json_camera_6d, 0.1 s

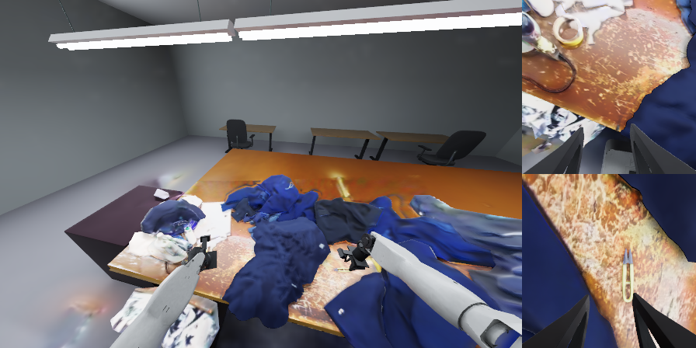R 475 494 791, -23 84 50, 3 -51 86, 42. L -247 416 692, -9 54 84, 98 -9 16, 46. Base. Camera 943, 1 -86 -51
{"right": {"position": [0.475, 0.494, 0.791], "rotation": [-0.973, -0.215, -0.087, 0.035, -0.505, 0.862], "gripper": 0.042}, "left": {"position": [-0.247, 0.416, 0.692], "rotation": [-0.159, -0.836, 0.526, 0.983, -0.086, 0.161], "gripper": 0.046}, "base": [0.000, 0.000, 0.000]}

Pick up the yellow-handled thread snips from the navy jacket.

{"right": {"position": [0.472, 0.506, 0.810], "rotation": [-0.984, -0.159, -0.077, 0.015, -0.510, 0.860], "gripper": 0.042}, "left": {"position": [-0.248, 0.416, 0.692], "rotation": [-0.159, -0.835, 0.526, 0.983, -0.086, 0.161], "gripper": 0.045}, "base": [0.000, 0.000, 0.000]}
